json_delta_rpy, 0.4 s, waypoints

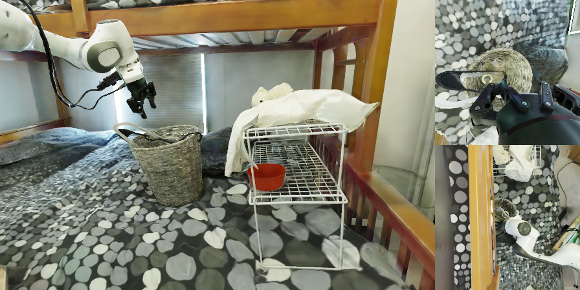R 615 489 350, 38 24 -89, 79 42 45, 65. Camera 231 -491 504, 57 77 -28, 80 -60 -2

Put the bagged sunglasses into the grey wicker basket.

{"done": true}
